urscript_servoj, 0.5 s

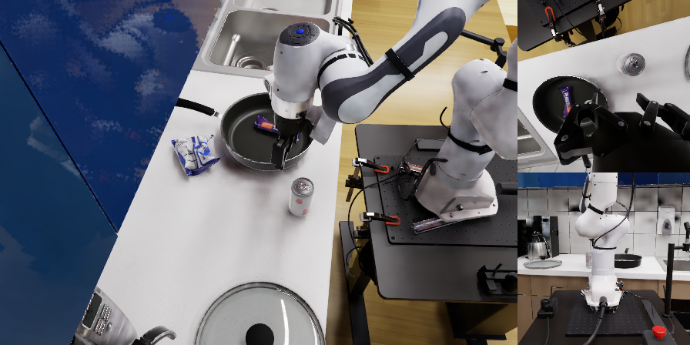R joints 12 -10 -9 -146 -3 136 24, 444 23 143, 1 -1 -100, 36 93 0, 87. Camera 488 640 898, 2 -60 -80, -100 -4 0
servoj([0.2090, -0.1818, -0.1574, -2.5428, -0.0493, 2.3780, 0.4204])
rq_move(0)

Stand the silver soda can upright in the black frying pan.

servoj([0.2618, -0.2626, -0.0806, -2.5777, -0.0332, 2.3207, 0.5525])
